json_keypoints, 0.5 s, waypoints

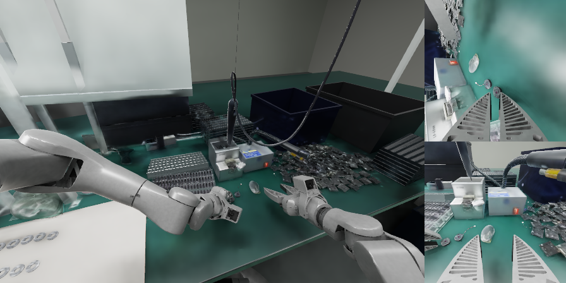R 368 -229 91, 84 22 -50, 26 -97 0, 66. L 366 -46 33, 64 -37 -67, -58 34 -74, 17. Base. Camera -114 24 640, 84 0 -55, 0 -100 0
{"right": {"points": [267.5, -256.1, 151.1, 357.0, -187.8, 91.3, 379.3, -271.2, 91.7]}, "left": {"points": [289.1, -0.7, 113.5, 355.2, -39.4, 19.3, 376.3, -51.9, 46.4]}, "base": [0.0, 0.0, 0.000]}

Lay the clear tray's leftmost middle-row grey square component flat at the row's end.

{"right": {"points": [267.4, -256.1, 151.0, 356.7, -186.8, 91.3, 379.6, -272.2, 91.8]}, "left": {"points": [262.0, 42.7, 179.4, 326.4, 4.8, 84.2, 345.2, -7.0, 106.9]}}
